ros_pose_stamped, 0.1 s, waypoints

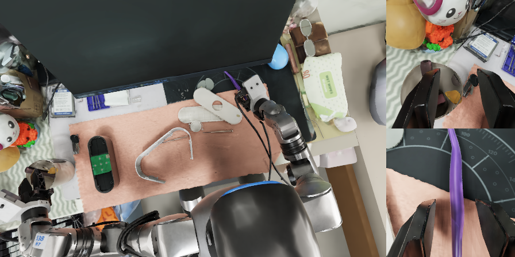R 308 -132 10, 65 26 -71, 37 -93 -1, 36. L 178 480 180, 80 33 -51, 47 -87 17, 35. Camera 162 64 743, 8 -2 -100, -22 -98 0
right_pose: {position: {x: 0.3077, y: -0.1325, z: 0.0103}, orientation: {x: -0.909, y: -0.171, z: -0.373, w: 0.075}}
right_gripper: {position: 0.0363}
left_pose: {position: {x: 0.1779, y: 0.4797, z: 0.1796}, orientation: {x: -0.830, y: -0.253, z: -0.495, w: 0.047}}
left_gripper: {position: 0.0346}

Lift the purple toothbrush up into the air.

right_pose: {position: {x: 0.3077, y: -0.1325, z: 0.0103}, orientation: {x: -0.909, y: -0.172, z: -0.372, w: 0.075}}
right_gripper: {position: 0.0360}
left_pose: {position: {x: 0.1780, y: 0.4798, z: 0.1805}, orientation: {x: -0.831, y: -0.254, z: -0.492, w: 0.050}}
left_gripper: {position: 0.0358}
